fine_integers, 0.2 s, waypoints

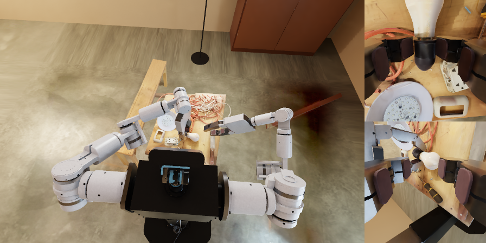R 457 -164 139, 8 74 -67, -2 -67 -74, 63. L 479 -17 26, -4 -11 -99, -95 32 0, 35. Camera -142 -23 1273, 50 3 -86, 8 -100 1
45730,-16442,13875,-23042,706,-821,6330,47876,-1688,2610,17767,-24771,998,3495

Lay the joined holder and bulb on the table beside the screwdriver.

45723,-16445,13856,-23035,717,-822,6073,47884,-1671,2815,17780,-24766,965,3465
